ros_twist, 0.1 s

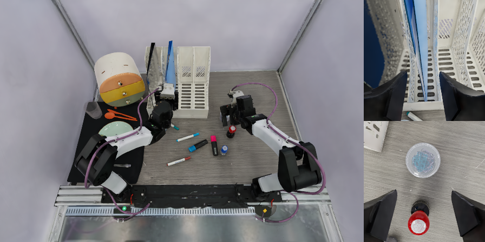R 354 -213 91, 68 18 -72, 25 -97 0, 84. L 413 95 216, 100 -5 -6, -5 -100 -6, 48. Camera -160 8 963, 50 3 -87, 0 -100 -3

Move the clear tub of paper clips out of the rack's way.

right_twist: {linear: {x: 0.101, y: 0.026, z: -0.124}, angular: {x: -0.04, y: 0.08, z: 0.02}}
right_gripper: {position: 0.085}
left_twist: {linear: {x: -0.182, y: 0.089, z: 0.056}, angular: {x: 0.13, y: 0.29, z: -0.32}}
left_gripper: {position: 0.060}
